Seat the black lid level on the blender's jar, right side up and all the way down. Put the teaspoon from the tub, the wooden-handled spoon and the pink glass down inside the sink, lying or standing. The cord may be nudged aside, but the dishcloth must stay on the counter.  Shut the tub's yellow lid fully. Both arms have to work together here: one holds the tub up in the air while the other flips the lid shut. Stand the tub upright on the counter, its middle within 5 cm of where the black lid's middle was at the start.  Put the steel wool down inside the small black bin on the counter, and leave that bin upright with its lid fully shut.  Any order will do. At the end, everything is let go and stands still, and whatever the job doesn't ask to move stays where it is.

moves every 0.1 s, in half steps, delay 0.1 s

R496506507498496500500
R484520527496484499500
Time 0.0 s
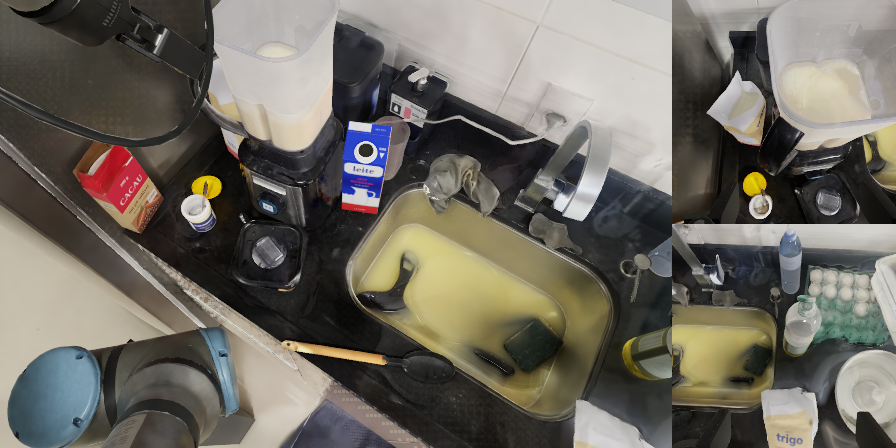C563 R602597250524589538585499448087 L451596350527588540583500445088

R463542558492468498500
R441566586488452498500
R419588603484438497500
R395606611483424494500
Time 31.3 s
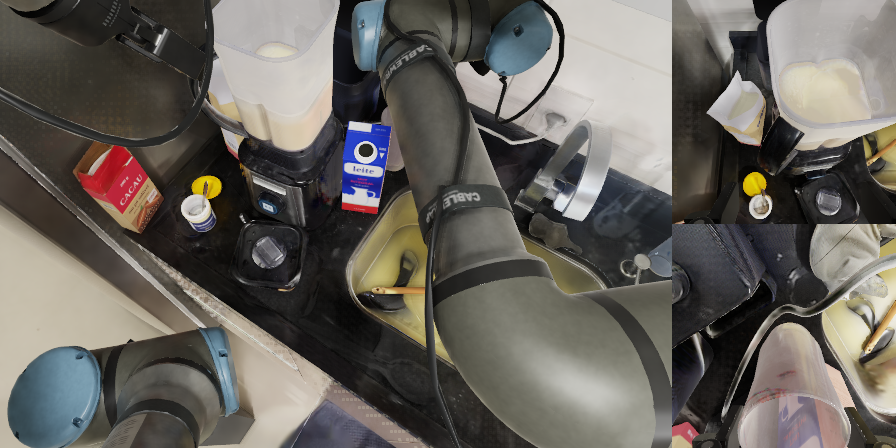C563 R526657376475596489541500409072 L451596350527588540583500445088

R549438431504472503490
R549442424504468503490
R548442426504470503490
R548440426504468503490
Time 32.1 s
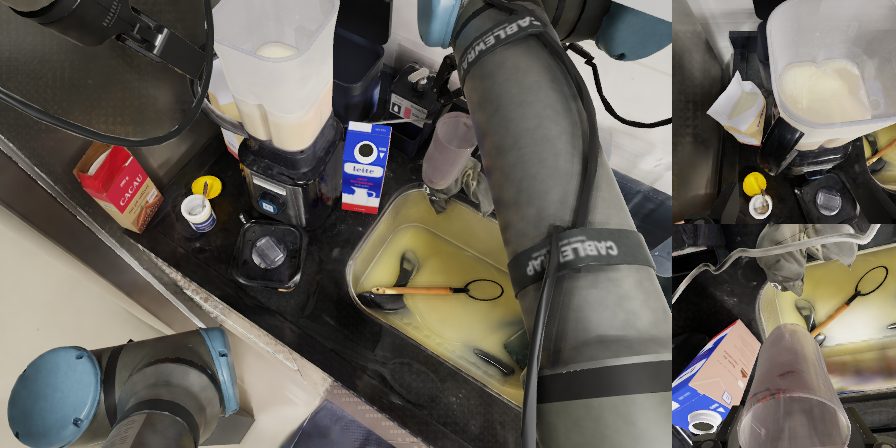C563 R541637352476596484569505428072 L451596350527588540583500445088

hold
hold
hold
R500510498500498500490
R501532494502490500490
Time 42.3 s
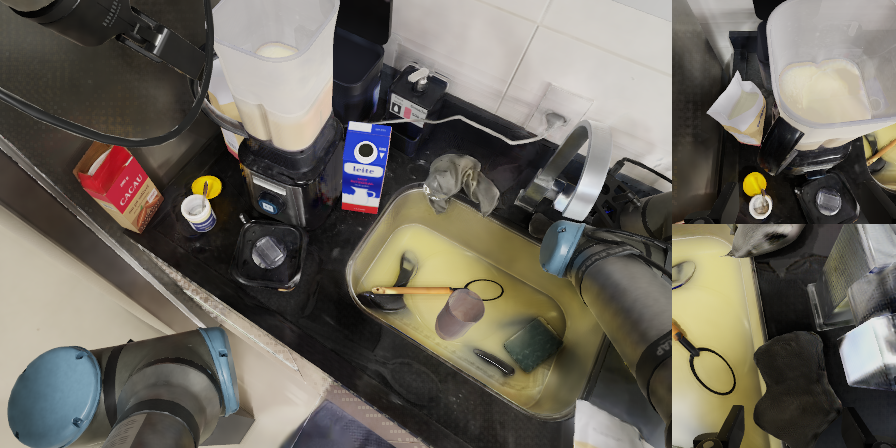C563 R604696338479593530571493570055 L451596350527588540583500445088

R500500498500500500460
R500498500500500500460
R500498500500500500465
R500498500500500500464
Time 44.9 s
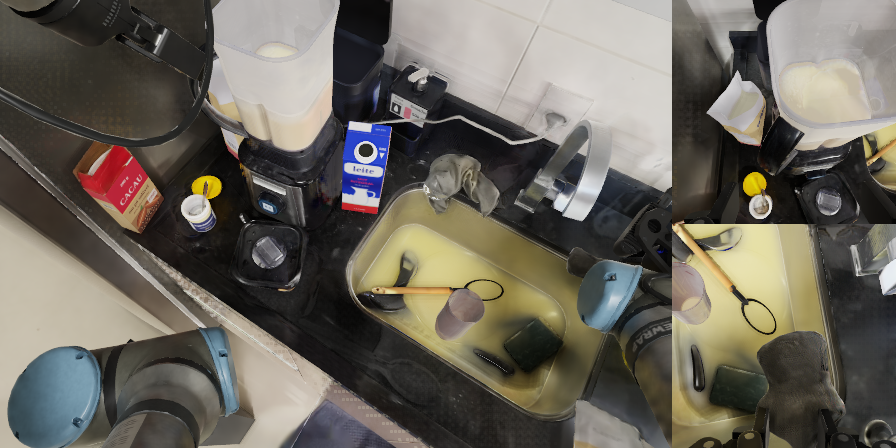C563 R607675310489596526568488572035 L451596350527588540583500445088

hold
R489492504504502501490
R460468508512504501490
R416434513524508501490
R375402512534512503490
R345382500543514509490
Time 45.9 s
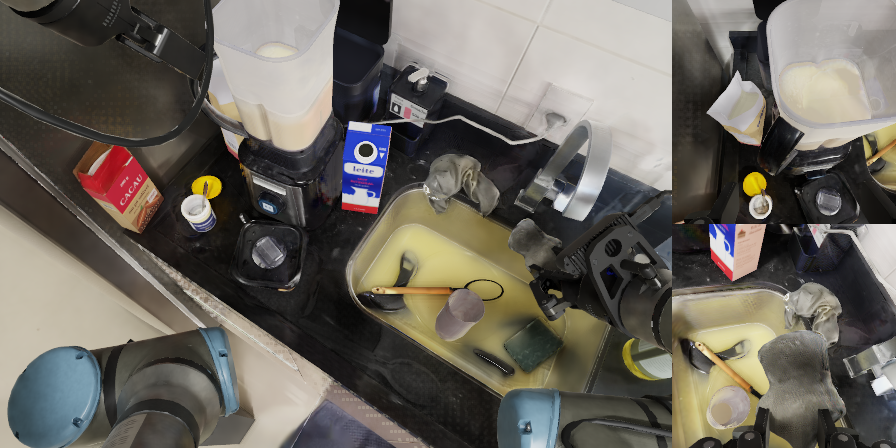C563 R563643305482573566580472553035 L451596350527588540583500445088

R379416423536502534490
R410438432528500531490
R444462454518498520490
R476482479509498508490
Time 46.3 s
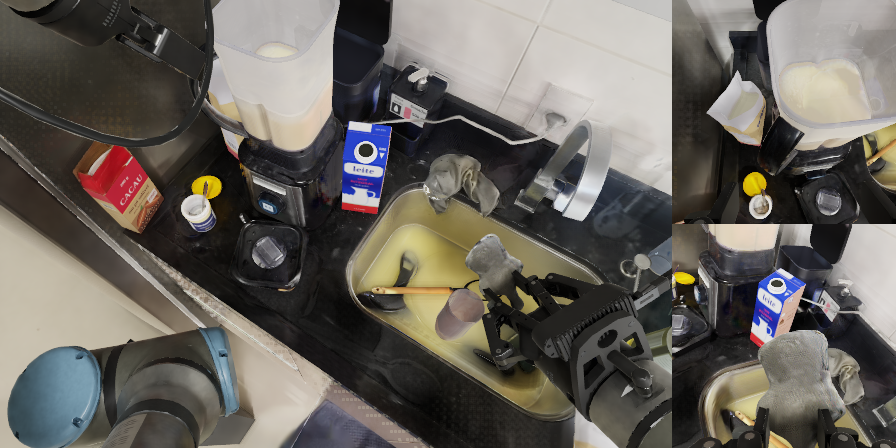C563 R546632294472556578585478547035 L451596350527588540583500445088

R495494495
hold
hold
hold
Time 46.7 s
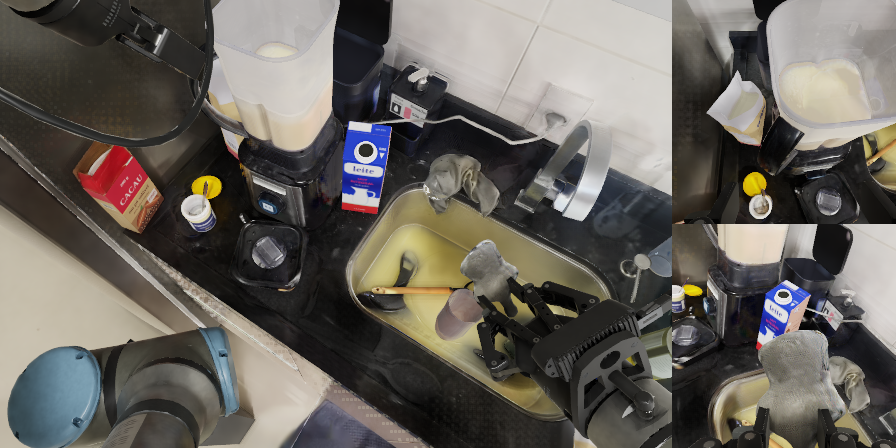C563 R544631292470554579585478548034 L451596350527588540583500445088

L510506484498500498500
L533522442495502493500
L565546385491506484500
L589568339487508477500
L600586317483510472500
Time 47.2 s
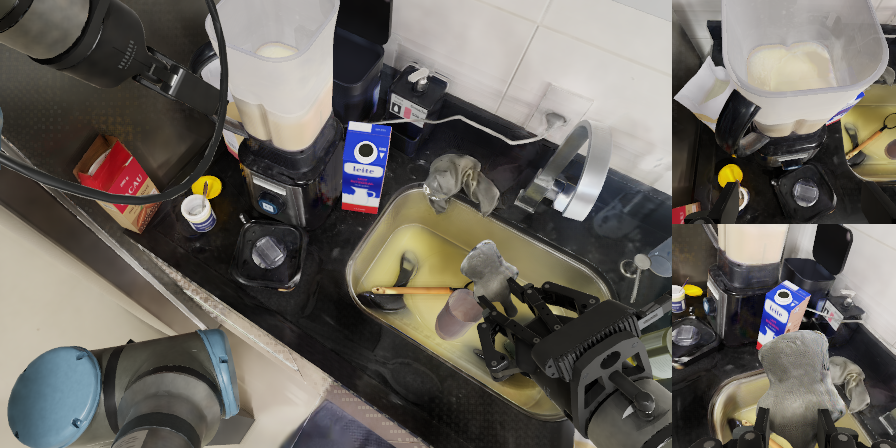C563 R544630292470554579585478548034 L458602337533587536582492443088

L596596316481508472500
L584596336483508474500
L564582370486506481500
L540554418490504488500
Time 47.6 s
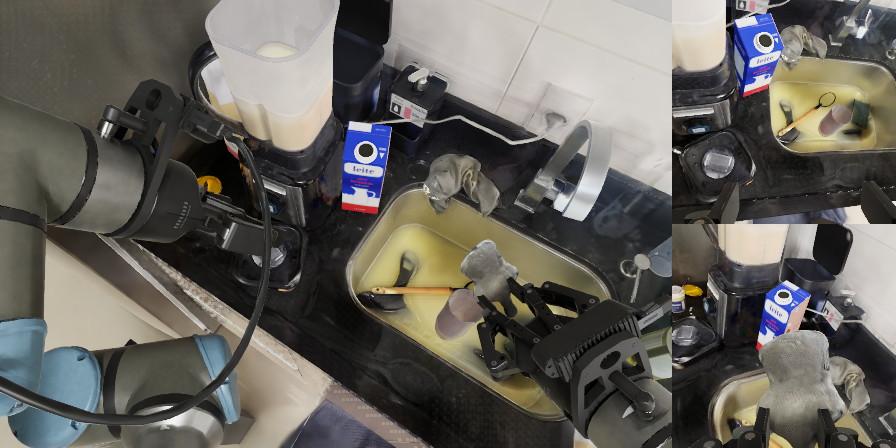C563 R544630292470554579585478548034 L475619305550583524576472441088

L518524465495500495500
L504506493
hold
hold
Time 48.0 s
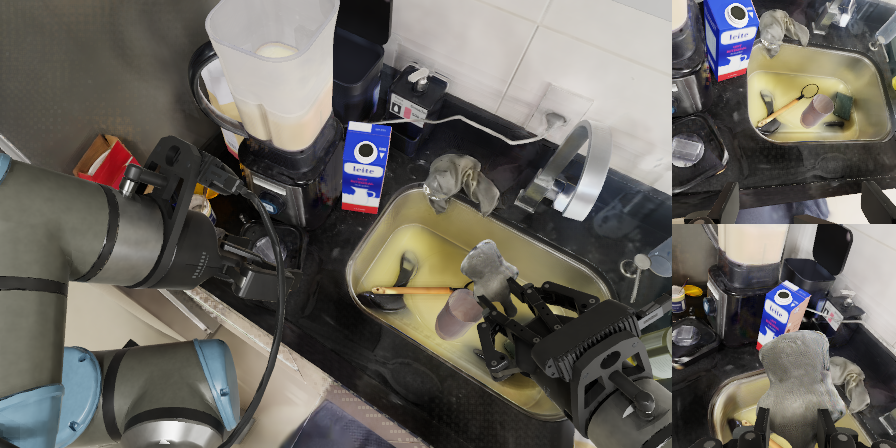C563 R544630292470554579585478548034 L478623298553582521574467442088

hold
hold
L504496499500502498500
L514488501495508495500
L528474502489516492500
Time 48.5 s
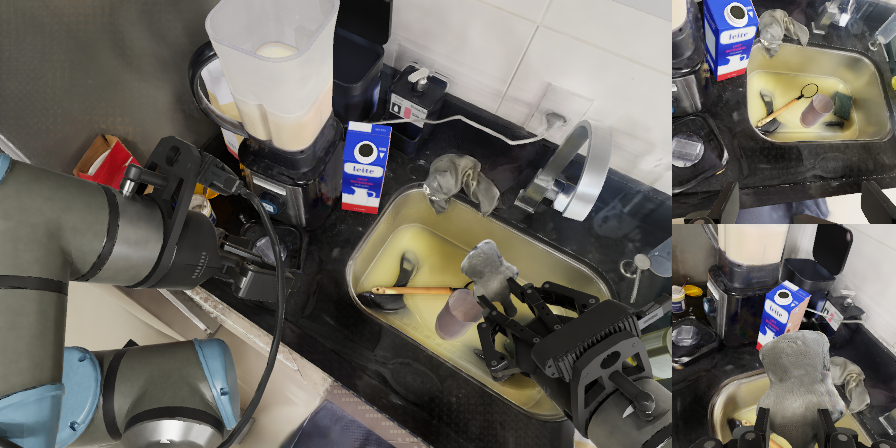C563 R544630292470554579585478548034 L479623298554582521574467441088

L542464505484524488500
L558458508480532488500
L571458513475536484500
L586464518471538484500
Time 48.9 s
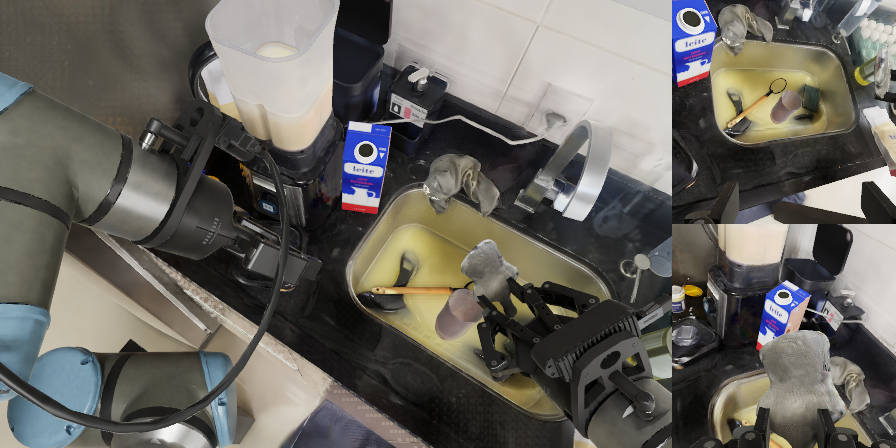C563 R544630292470554579585478548034 L487617299561579503561455435088

L598474521469538483500
L610488519468540487500
L618504515468538489500
L621518507468536489500
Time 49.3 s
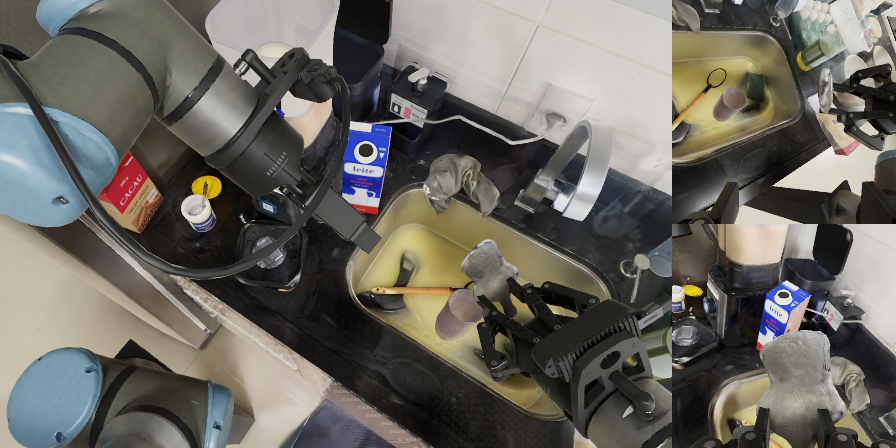C563 R544630292470554579585478548034 L508613302565569468536435434088

L620532501469532491500
L612538493473528494500
L596542490478522497500
L574536487482516498500
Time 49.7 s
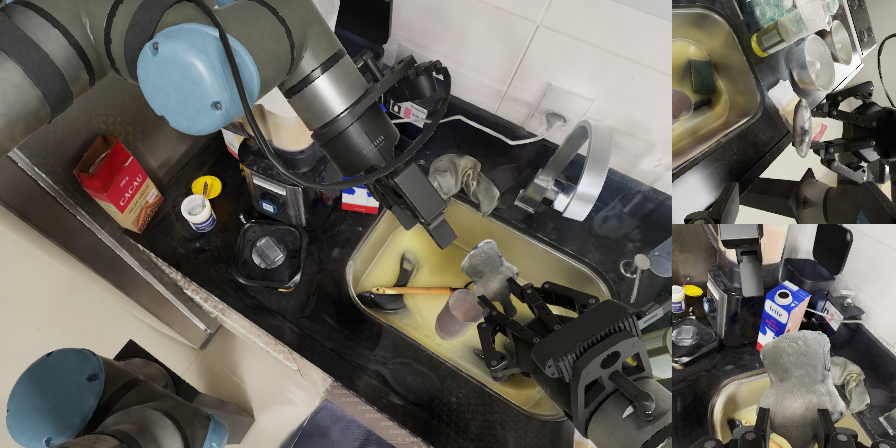C563 R544630292470554579585478548034 L529619302560558445522422442088

L547524491490510498500
L521510496496504499500
L506502499
hold
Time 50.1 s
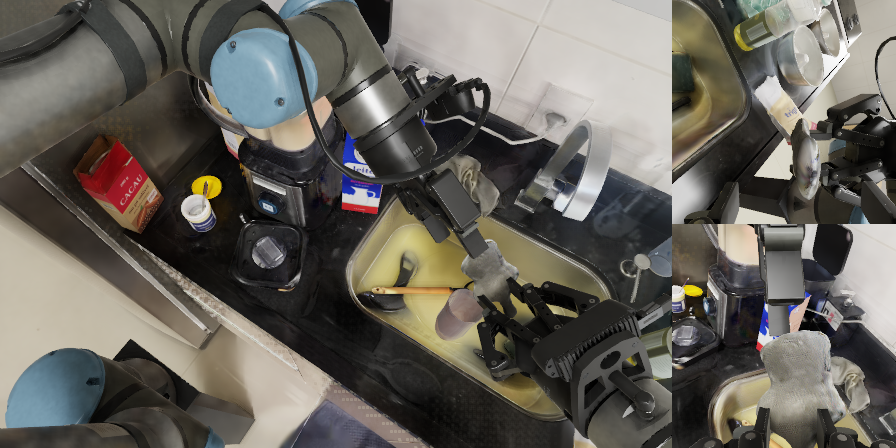C563 R544630292470554579585478548034 L535622300557555440519419444088

hold
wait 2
R492494511
R486486519
R480482526
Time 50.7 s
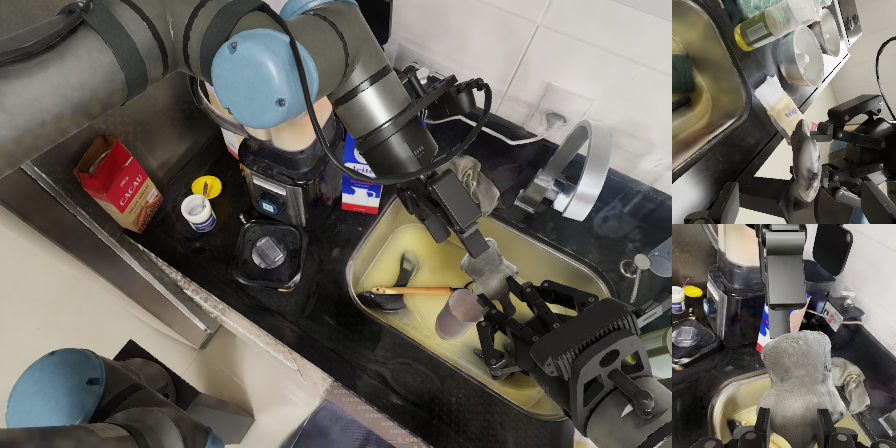C563 R543630293470554579585478548034 L535623300557555440519419444088

R482484525
R482484525
R482484525
R488490516
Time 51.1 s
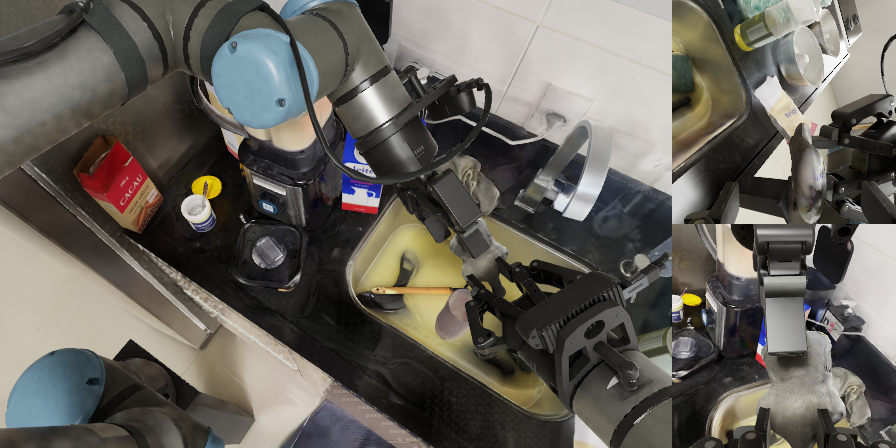C563 R540626298470554579585478548032 L535622300557555440519419444088

R494498507498500502468
R500502500498502502472
R500502500500502500472
R502502500500500500472
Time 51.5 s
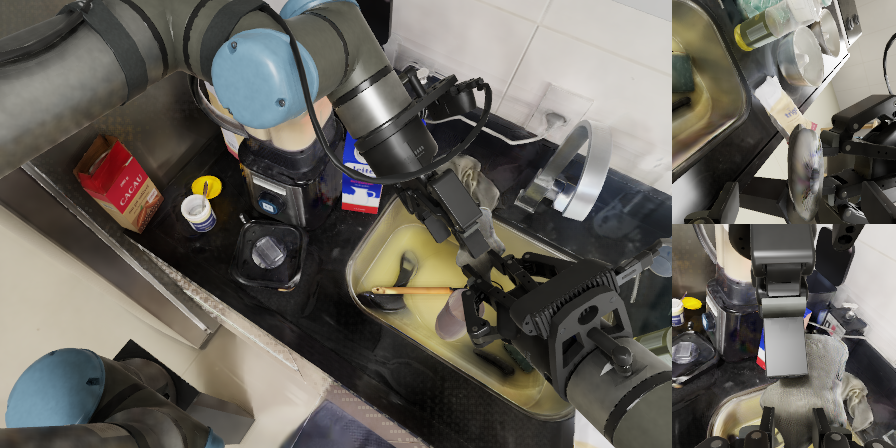C563 R538625299470554578585479547028 L535622300557555440519419444088

hold
hold
L500500500500500500460
L500500500500500500460
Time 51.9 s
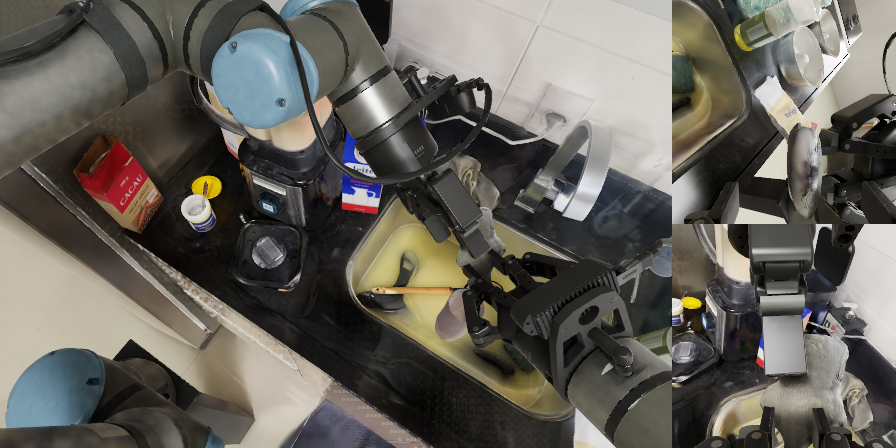C563 R539625299470554578585479548028 L535622300557555440519419444087

L500500500500500500460
L500500500500500500460
L500500500500500500460
L500500500500500500460
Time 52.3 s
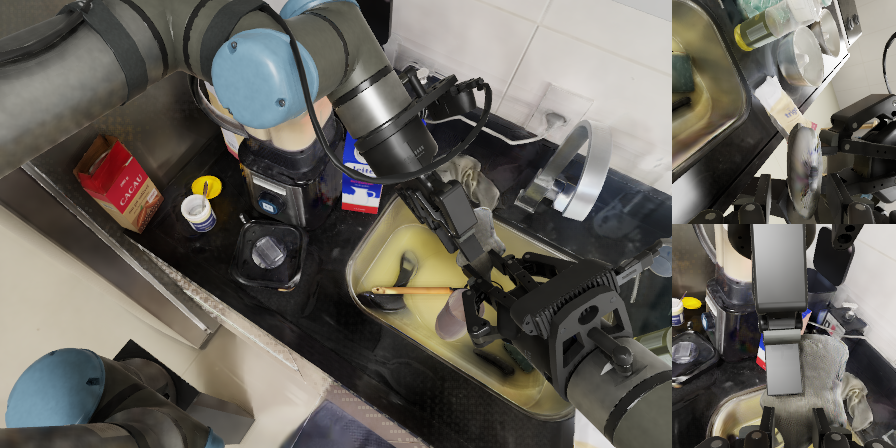C563 R539625299470554578585479548028 L535622300557555440519419444037

L500500500500500500473
L500500500500500500488
L500500500500500500491
L500500500500500500491
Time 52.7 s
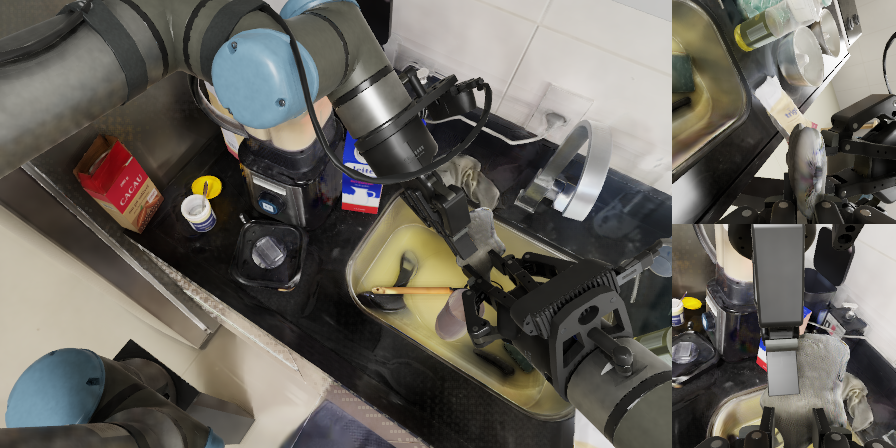C563 R539625299469554578585479548028 L535623300557555440519419444010

L500500500500500500491
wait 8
R500500500500500500540
R500500500500500500540
R500500500500500500540
R500500500500500500540 L500500500500500500492
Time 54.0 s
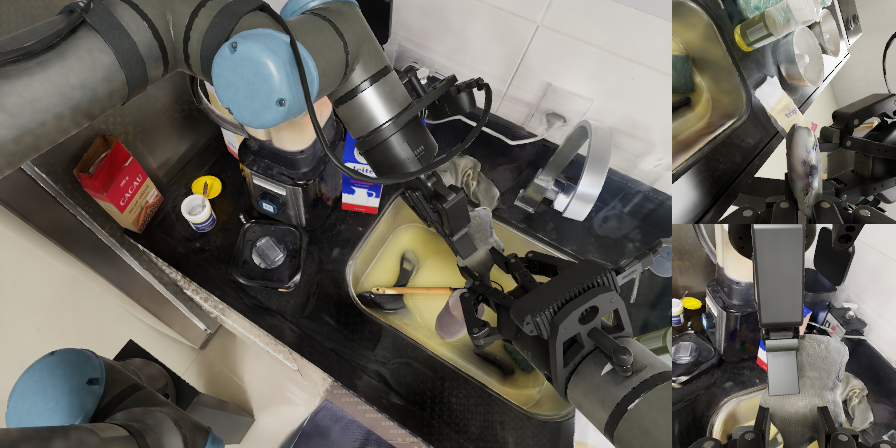C563 R539625299469554578585479548041 L535623300557555440519419444009

R500500500500500500540 L500500500500500500492
R500500500500500500527 L500500500500500500492
R500500500500500500514
hold
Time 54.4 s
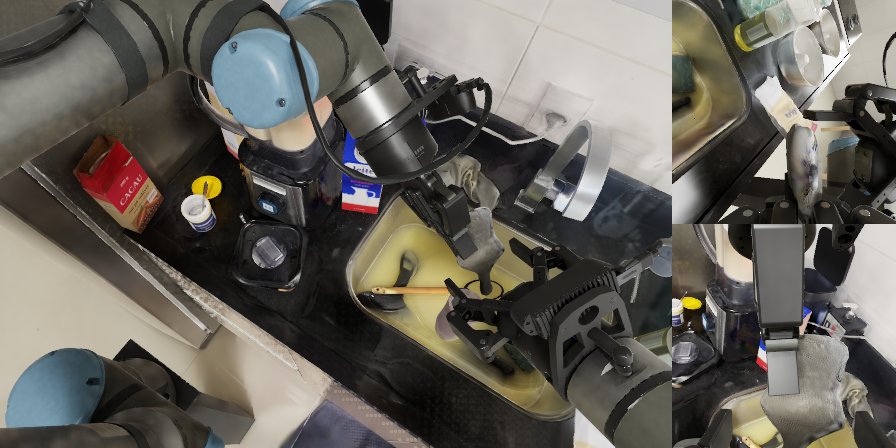C563 R539625299469554578585479548086 L535623300557555440519419444009

hold
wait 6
R520472474
R539444449502500502500
R559422435504500511500
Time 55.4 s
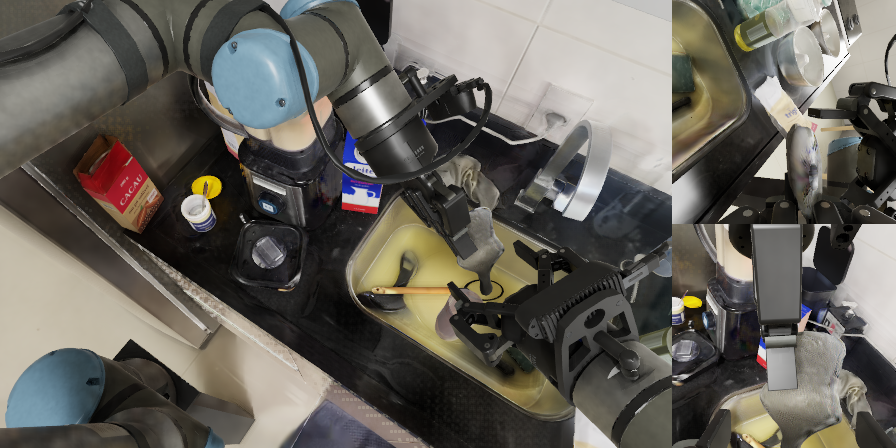C563 R541623297469555578585479548087 L535623300557555440519419444009

R563424442506500520500
R571426445509498526500
R573426446508498528500
R575428446508498530500
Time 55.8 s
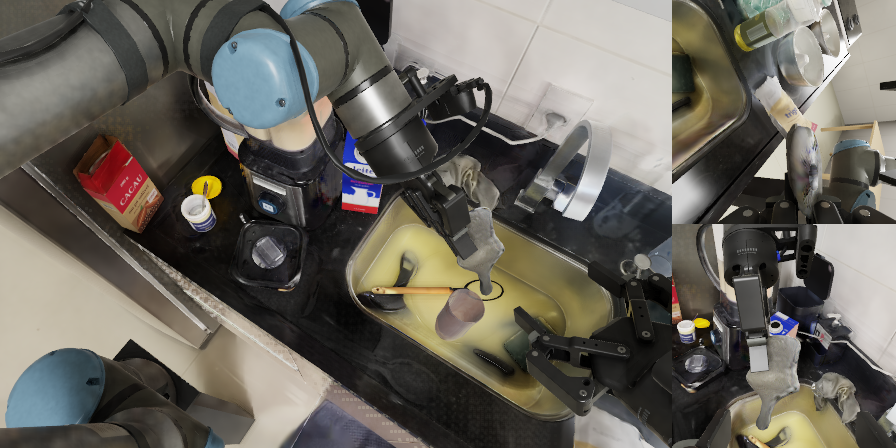C563 R554608284461546580587490548087 L535623300557555440519419444009

R572428448508498530500
R546454467506498520500
R519480488503500507500
hold
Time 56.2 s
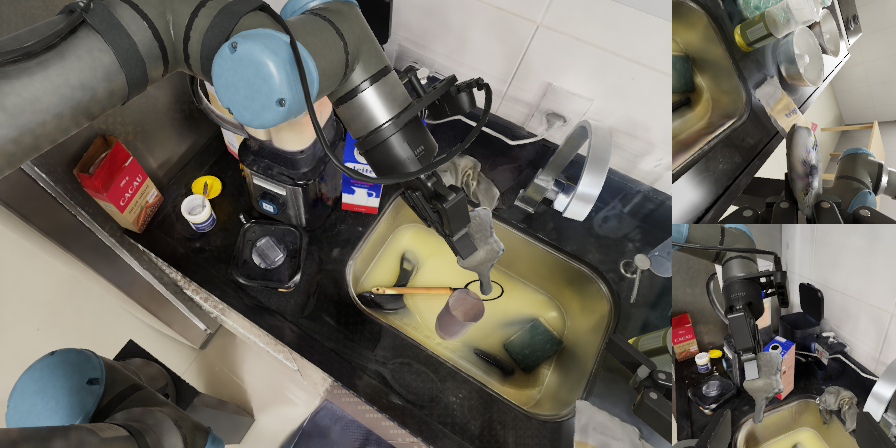C563 R564599278455537581588500548087 L535623300557555440519419444009

hold
hold
hold
L503496513503502496492
L518486551510504490492
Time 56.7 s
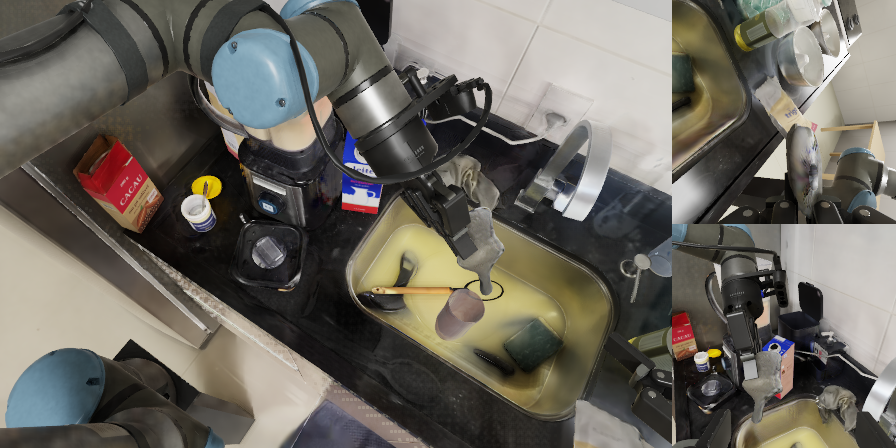C563 R564599278456537581588500548087 L535622301557555440518419444009

L537474606521508480492
L550466660531512470492
L556464700540516464492
L555468724548518459492
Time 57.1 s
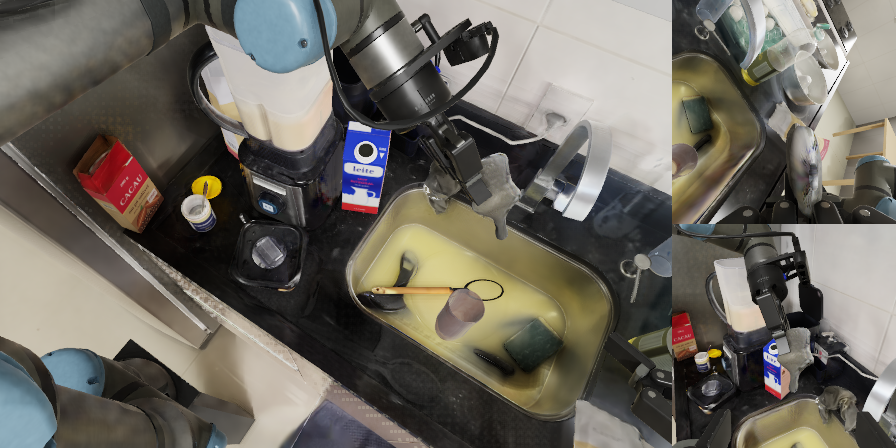C563 R564599278455537581588500548087 L543616326563555445501429429009

L548476735549518459492
L535488732551518462492
L524496718548518467492
L514504687545516473492
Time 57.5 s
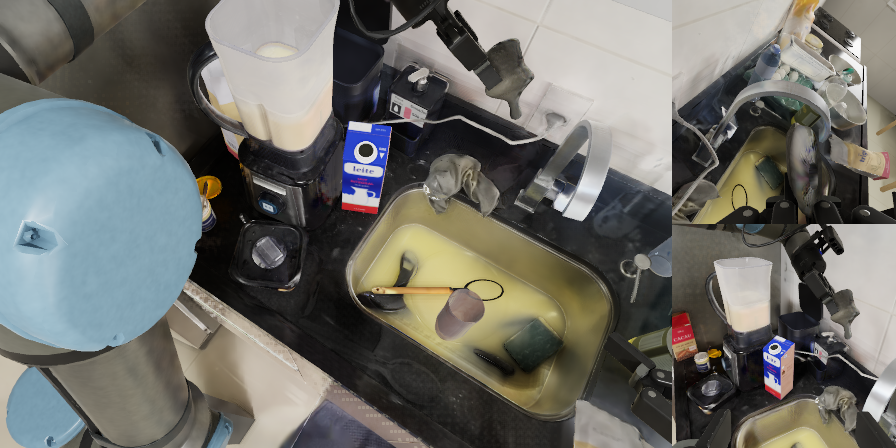C563 R564599278455537581588500548087 L551613369571555455477458412009

L506506644535512479492
L501508590523508487492
L500504541509504494492
L498504510
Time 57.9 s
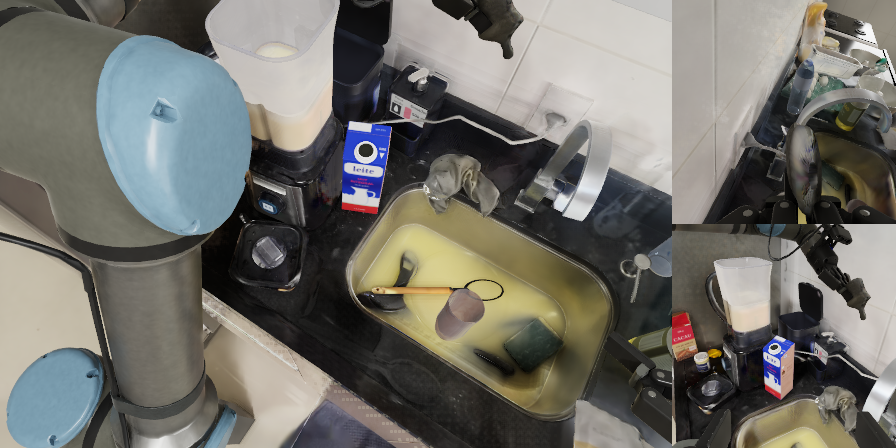C563 R564599278455537581588500548087 L552614388574555460468476408009

hold
hold
hold
hold
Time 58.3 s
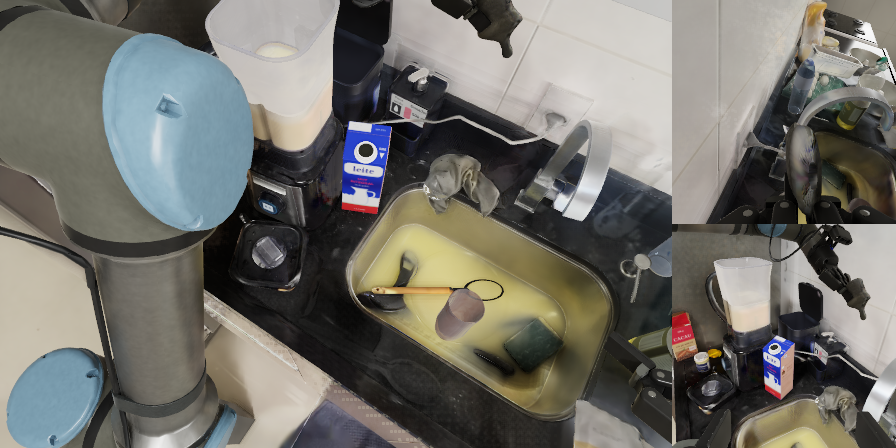C563 R564599278456537581588500548087 L551614388574555460468476408009

L498502502502500500492
L489510506508504502492
L476520509518512504492
L460530516529520506492
L448538522537526508492
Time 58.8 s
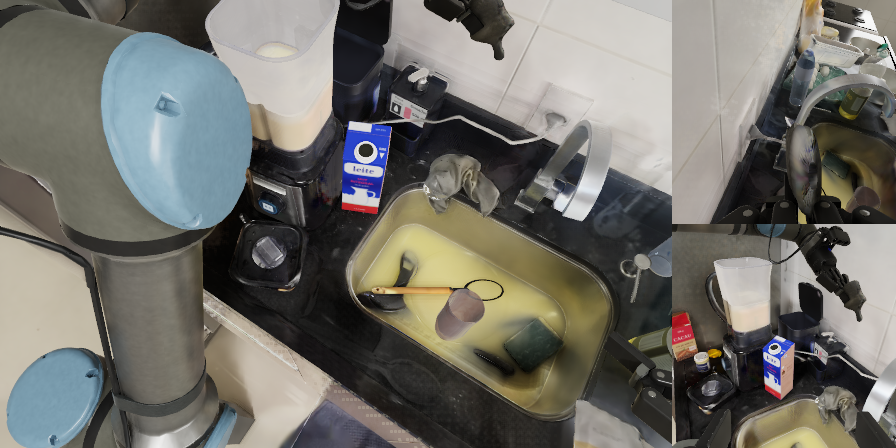C563 R564599278456537581588500548087 L548617390570560461462485409009

L437544528541532511492
L426546529544538513492
L417548534546544514492
L408548538546546516492
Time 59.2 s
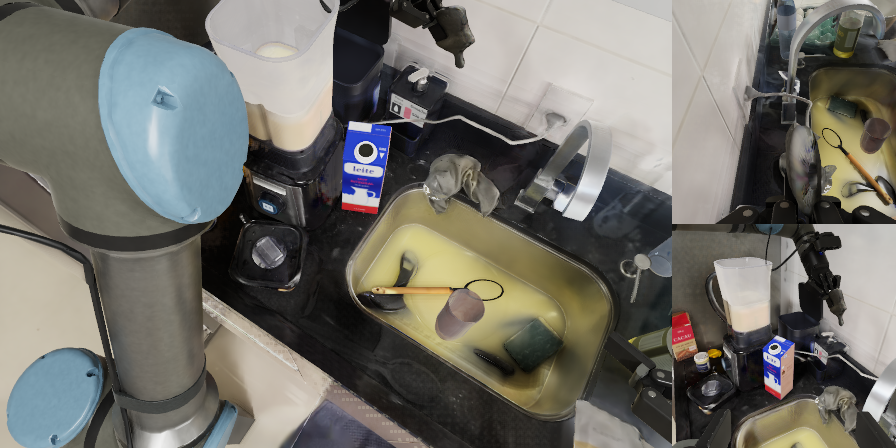C563 R564599278456537581588500548087 L537625394558573465445503416009

L404542539541550517492
L401536541539550518492
L401532541535552518492
L404530539531550519492
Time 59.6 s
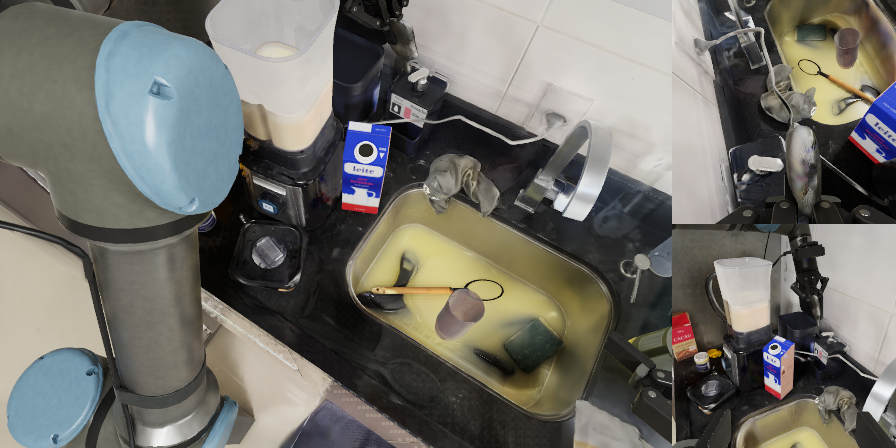C563 R564599278456537581588500548087 L517633403536589472418516444009

L411520534527548518492
L422514531521542517492
L435510527518534514492
L451506520512526511492
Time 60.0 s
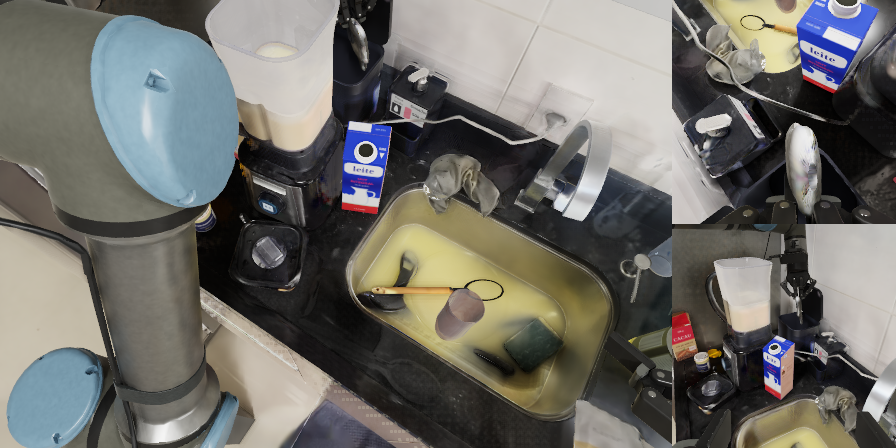C563 R564599278456537581588500548087 L503636408521595477406513469009

L468504514507516508492
L487500505502506502492
hold
hold
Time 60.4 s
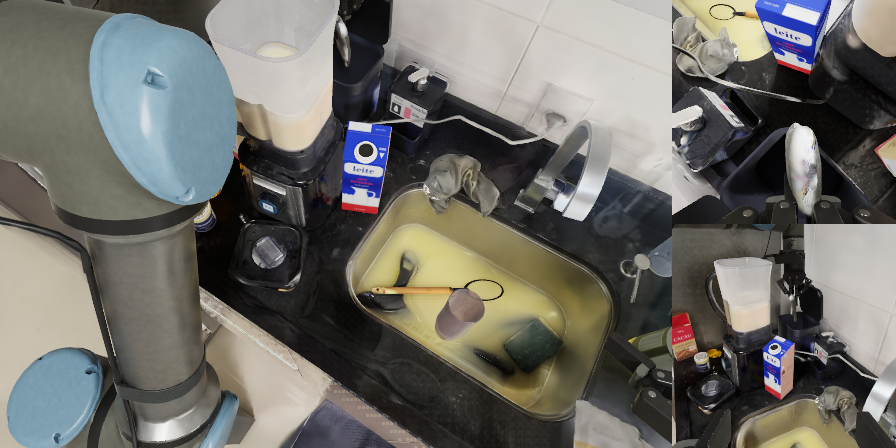C563 R564599278456537581588500548087 L498637410515597479403510478009

hold
hold
L500550510500504502492
L502658529501512504492
L499754533501520506492
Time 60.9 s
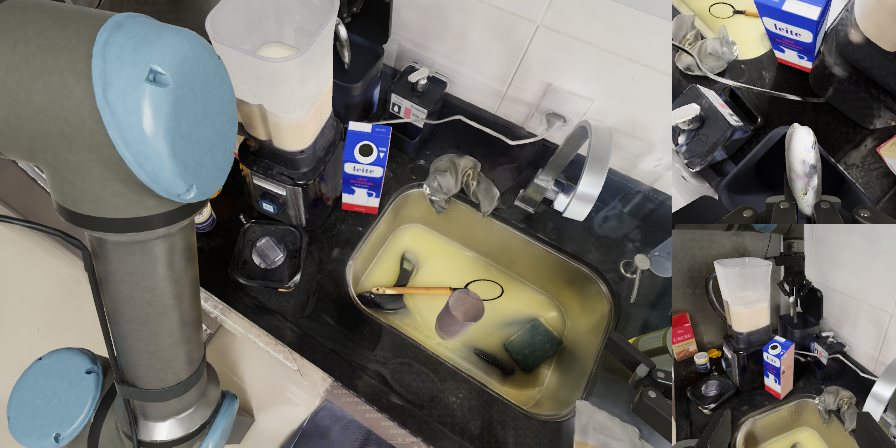C563 R564599278456537581588500548087 L498647412514597479402510481009

L498734518499520504492
L497624504500512502492
L500532498
hold
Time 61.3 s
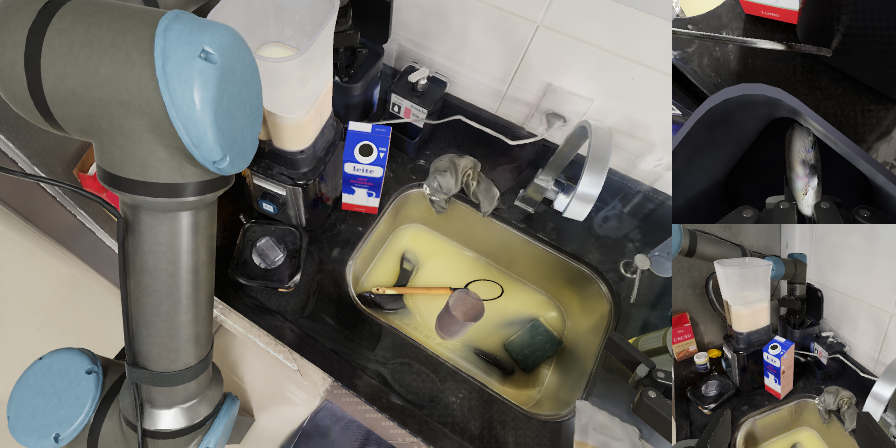C563 R564599278456537581588500548087 L497676415510597478401508489009

hold
hold
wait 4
L500484500500498500516
L502468500500496500516
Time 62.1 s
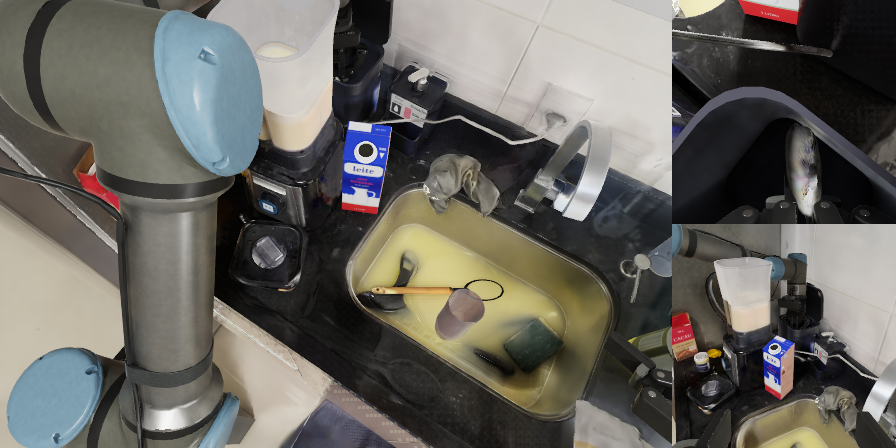C563 R564599278456537581588500548087 L497676414510597478401508489009

L502428498500494498516
L503400496498492498500
L502380492498490498500
L500382490500490498500
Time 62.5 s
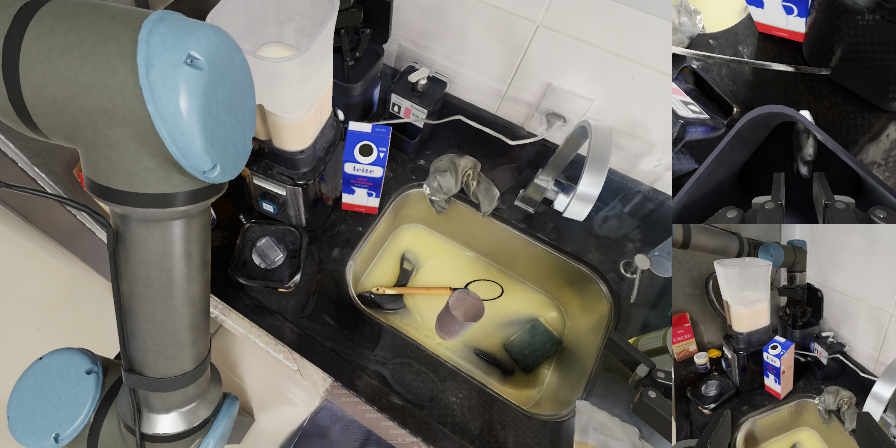C563 R564599278456537581588500548087 L498659414512597478402509485025

L499384484501490496500
L500384482501490496500
L498426489500494498500
L499468496
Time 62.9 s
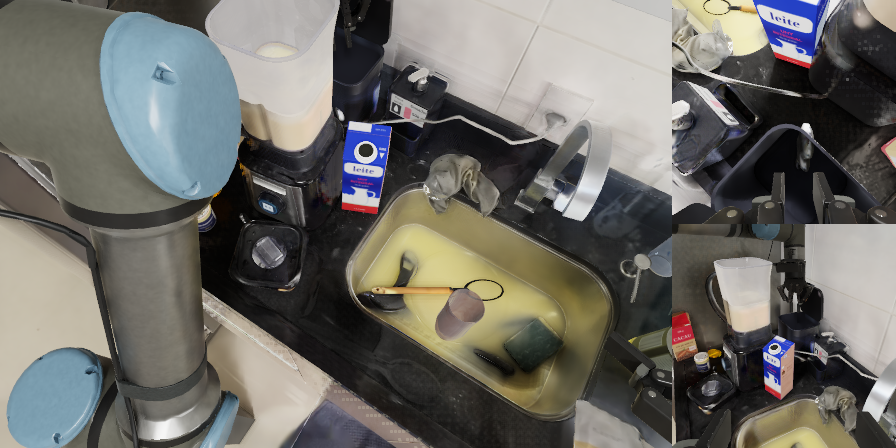C563 R564599278456537581588500548087 L498639411515597479403510479025

hold
hold
hold
L511500498496496497540
L524500495495492495540
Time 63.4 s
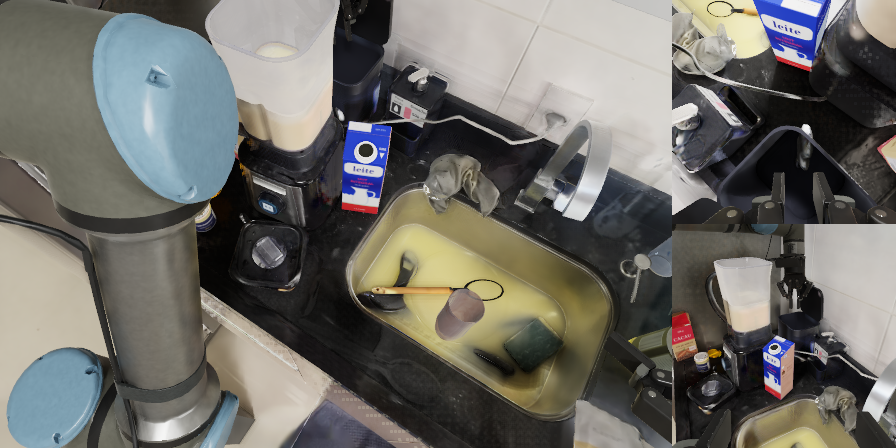C563 R564599278456537581588500548087 L498639411515597479403510479026

L533500491493490494540
L533502489495490495537
L533500491493492494523
L533500491493490492510
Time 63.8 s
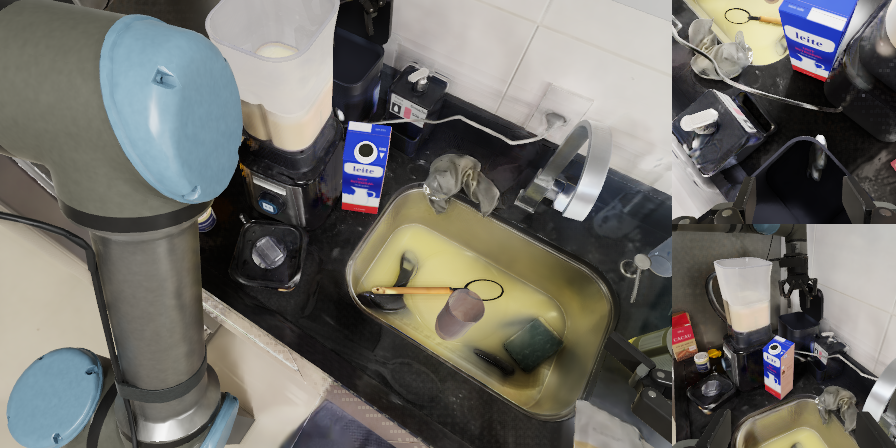C563 R564599278456537581588500548087 L503639409519595477405513473072

L524500493495494495500
L522502492497492495500
L526500491497492495500
L533498491495490493500
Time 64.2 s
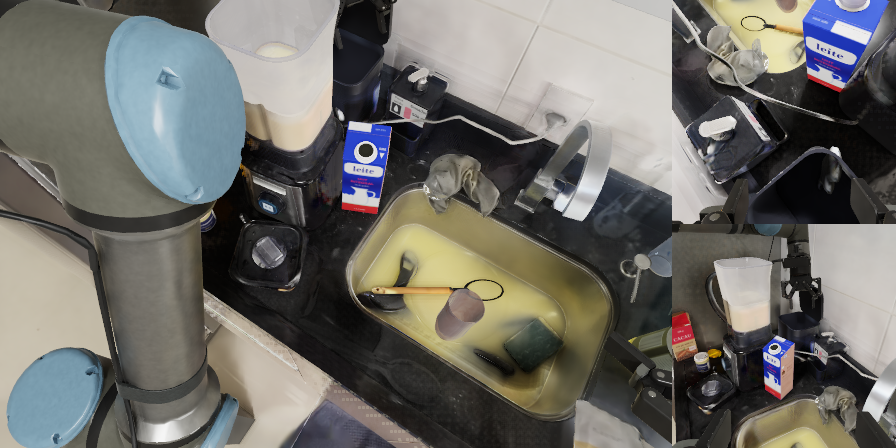C563 R564599278456537581588500548087 L508639408524594475407515468076

L533498489495490493500
L533498491493490492500
L533498491493490492500
L538488496497484487500
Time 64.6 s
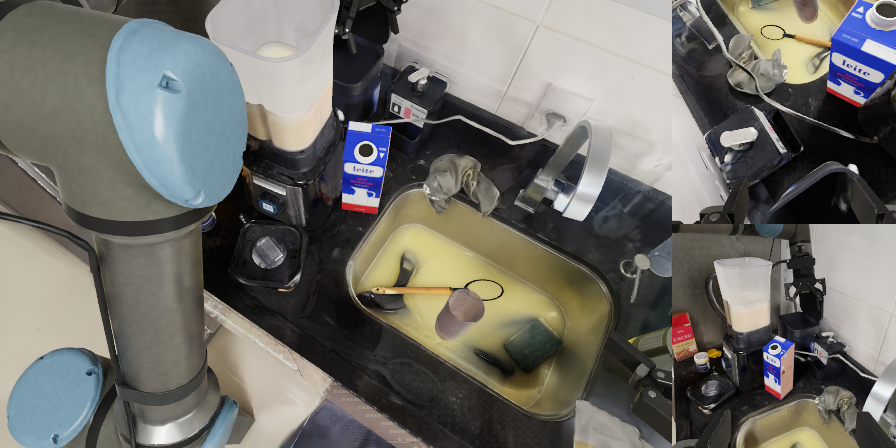C563 R564599278456537581588500548087 L515638406531592474410519461076

L541480500500474482500
L530468511505468478500
L516460520508468479500
L505458526511470478500
